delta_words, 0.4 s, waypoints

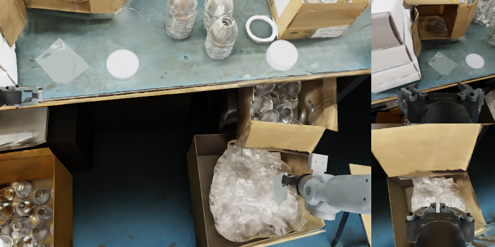R 440 1106 254, 6 94 34, 99 0 -16, 9. L -284 716 347, 3 81 58, 100 0 -6, 100. Camera 866, 10 93 36, 99 -10 0

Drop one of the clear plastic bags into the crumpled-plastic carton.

R left 4 down 62 near 1 tipaway 0 close 9 L left 2 up 3 near 4 tipaway 0 open 1
